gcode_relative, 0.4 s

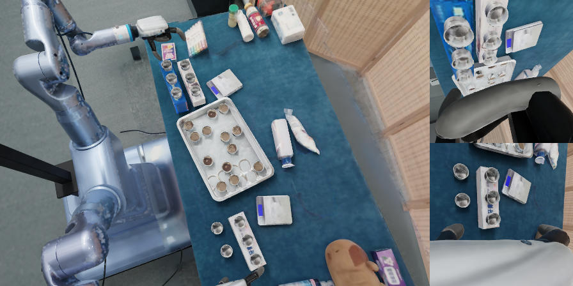R 325 -410 216, 46 35 -82, 86 5 51, 104, tips -16 71 134, -22 164 139, -31 77 83, -45 60 77, -63 68 61. L 326 399 211, 41 -59 -69, 91 24 33, 100, tips 17 67 139, 24 156 138, 32 74 89, 50 64 80, 65 80 68. Camera 286 -269 1062, 9 29 -95, 95 -30 0

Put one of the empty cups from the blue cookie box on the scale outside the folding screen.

T2 G91 G1 X-7.7 Y2.0 Z-11.7 A5.2 B4.0 C-9.5 S69.6
T2 M100 (thumb) -0.9 14.8 -7.8
T2 M100 (index) 2.6 -14.1 1.8
